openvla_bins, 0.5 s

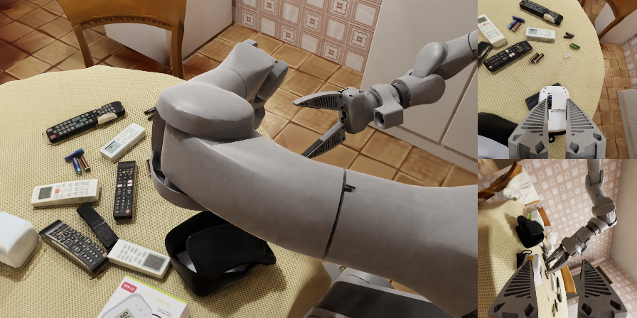R 137 -62 998, -90 33 -28, -17 -86 -47, 119. L -31 -12 1043, -18 40 90, 57 -70 43, 46. Camera 865, 0 -66 -75

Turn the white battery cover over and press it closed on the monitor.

128 128 128 128 128 128 255 130 127 134 121 124 136 142
